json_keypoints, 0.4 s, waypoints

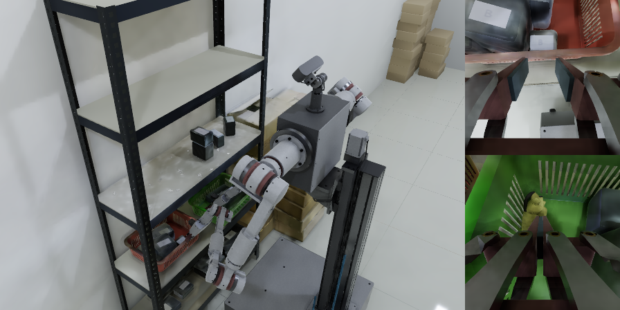R 564 -25 -374, 66 9 -75, 14 -99 0, 0. L 442 254 -294, 50 -3 -87, -6 -100 0, 35. Camera -543 1270 1145, 48 -67 -56, -81 -59 0
{"right": {"points": [484.8, -36.1, -284.4, 562.5, -15.0, -374.0, 565.3, -34.8, -373.9]}, "left": {"points": [382.2, 258.3, -190.5, 440.5, 226.7, -294.3, 444.0, 282.1, -294.3]}}

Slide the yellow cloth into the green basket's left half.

{"right": {"points": [485.6, -35.9, -287.4, 562.9, -15.7, -377.5, 565.6, -35.5, -377.4]}, "left": {"points": [382.1, 259.2, -191.1, 440.3, 227.5, -294.8, 443.9, 282.0, -295.1]}}
